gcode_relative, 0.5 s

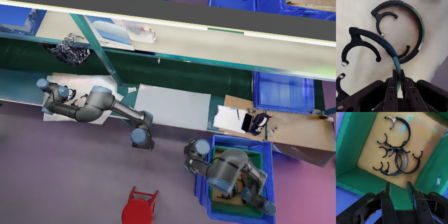R -313 -657 66, 0 0 -100, 48 -88 0, 34. L 223 965 132, -3 6 -100, -89 -46 0, 8. Camera -108 0 1429, 27 4 -96, 16 -99 0

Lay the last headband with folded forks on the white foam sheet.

T1 G91 G1 X0.0 Y0.0 Z0.0 A0.0 B0.0 C0.0 S34.2
T2 G91 G1 X-10.9 Y56.3 Z-63.7 A0.0 B0.0 C-0.5 S0.0
